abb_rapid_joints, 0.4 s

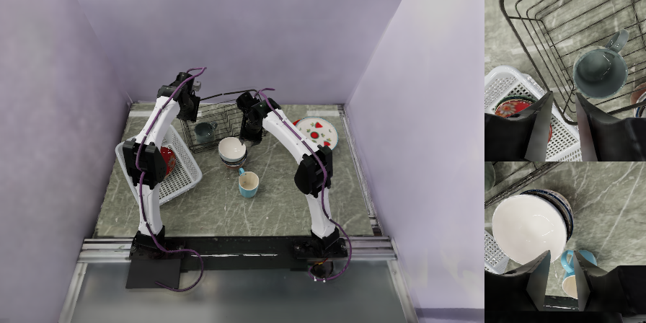R joints 34 123 122 -68 5 43, 385 -33 172, 34 12 -93, -13 -98 -18, 32. L joints -13 124 123 -59 -7 -1, 497 210 184, 53 0 -85, -15 -98 -10, 31. Camera -178 3 969, 51 -2 -86, -1 -100 1
T_ROB_R: MoveAbsJ [34.0,122.9,122.0,-68.4,4.8,42.9], vmax, fine, tool0;
T_ROB_R: g_MoveTo 31.7;
T_ROB_L: MoveAbsJ [-13.3,123.7,123.4,-59.0,-7.4,-0.9], vmax, fine, tool0;
T_ROB_L: g_MoveTo 31.4;

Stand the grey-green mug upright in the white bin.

T_ROB_R: g_MoveTo 32.3;
T_ROB_L: MoveAbsJ [-14.8,125.0,118.8,-52.0,-9.7,-2.9], vmax, fine, tool0;
T_ROB_L: g_MoveTo 32.0;
